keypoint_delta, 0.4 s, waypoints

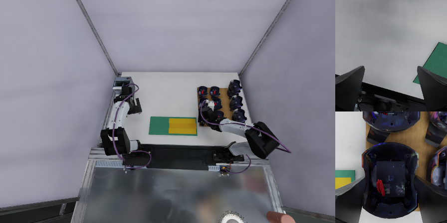R 253 931 443, 4 69 72, 100 -2 -4, 75. L -276 844 439, -16 93 33, 95 6 30, 86. Camera 966, -3 88 47, 100 3 0

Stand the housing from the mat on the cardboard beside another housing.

R503500499511497503488498503 L500501499505499503496500501
